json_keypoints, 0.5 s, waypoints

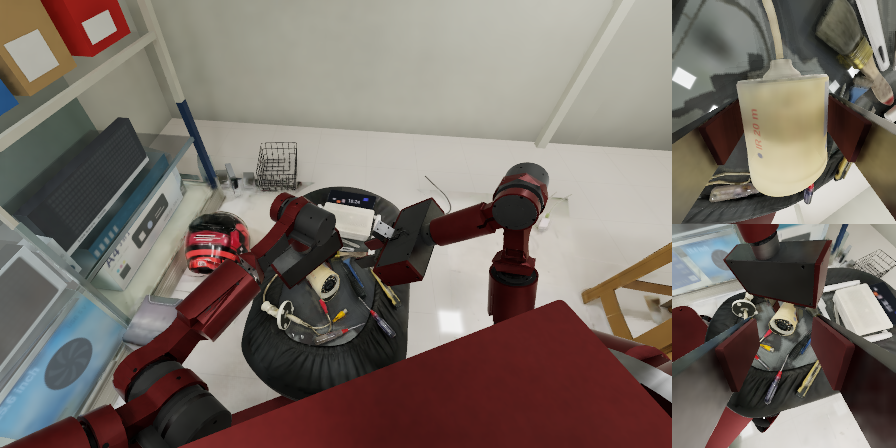R 422 -222 212, 47 47 -75, 70 -71 0, 42. L 513 -145 40, 7 -23 -97, 30 -92 24, 62. Base. Head -20 49. Camera 90 -22 730, 62 -24 -75, -34 -94 2
{"right": {"points": [365.2, -278.7, 301.4, 400.1, -200.6, 211.7, 443.6, -244.3, 211.8]}, "left": {"points": [504.1, -117.5, 156.6, 525.3, -182.4, 49.8, 500.4, -106.7, 30.3]}, "base": [0.0, 0.0, 0.000], "head": [-0.345, 0.858]}

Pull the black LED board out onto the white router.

{"right": {"points": [369.6, -276.9, 298.7, 403.8, -198.9, 208.8, 448.6, -240.4, 210.5]}, "left": {"points": [508.3, -113.4, 170.0, 519.1, -162.9, 59.3, 504.4, -125.7, 48.9]}, "head": [-0.344, 0.855]}
